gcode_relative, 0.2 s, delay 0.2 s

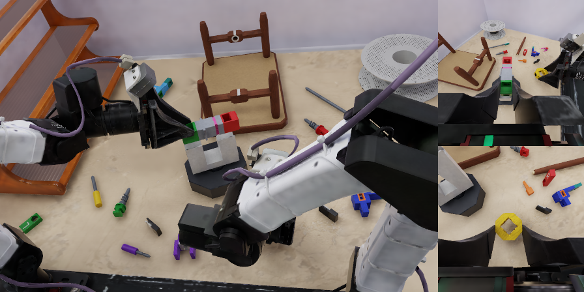R 163 -130 60, 85 -15 -51, -20 -98 -4, 60. L 278 28 177, 38 -90 -21, -92 -38 0, 28. Camera -250 -196 701, 65 21 -73, 14 -98 -16

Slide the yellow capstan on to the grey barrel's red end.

T1 G91 G1 X2.9 Y-8.0 Z7.0 A6.0 B4.8 C0.3 S46.3
T2 G91 G1 X-17.0 Y-21.1 Z8.5 A5.2 B3.1 C3.2 S13.6
